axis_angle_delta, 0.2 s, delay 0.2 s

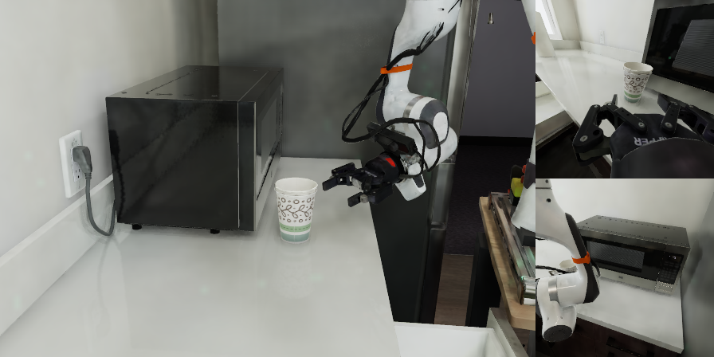R 444 97 83, 66 71 -24, 74 -67 8, 88. Camera 288 1116 466, 28 -91 -32, -96 -29 0

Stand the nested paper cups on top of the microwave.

position: 0.8 1.2 -0.3; rotation: 0.65 0.26 -0.71 7.3
